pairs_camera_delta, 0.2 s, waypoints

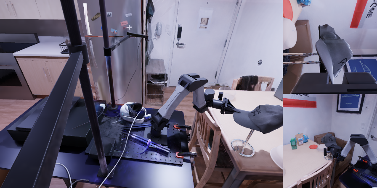R 567 108 869, 86 19 -47, -6 -88 -47, 3. Camera 831, 0 -84 -54

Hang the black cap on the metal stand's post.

position x=-5 y=+11 z=+6 rotation rx=-0.3 ry=+0.4 rz=-0.7 grip=-3
